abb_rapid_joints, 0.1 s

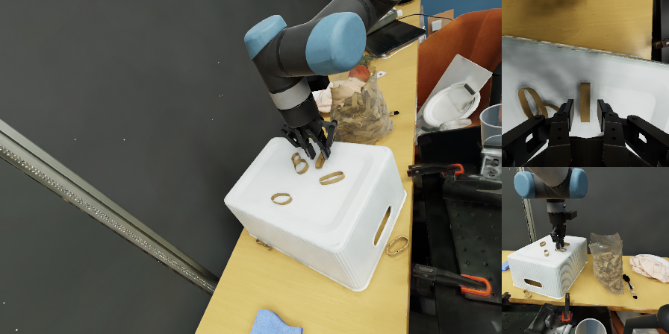R joints -191 -71 101 -120 -90 75, 593 20 190, 0 0 -100, -100 -7 0, 29. Camera 295 380 577, 70 -43 -57, -71 -52 -48
MoveAbsJ [-191.1,-70.9,100.8,-119.7,-89.9,74.8], vmax, fine, tool0;
g_MoveTo 28.9;

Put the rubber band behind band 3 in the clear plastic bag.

MoveAbsJ [-191.1,-70.1,101.7,-121.4,-89.9,74.8], vmax, fine, tool0;
g_MoveTo 29.0;
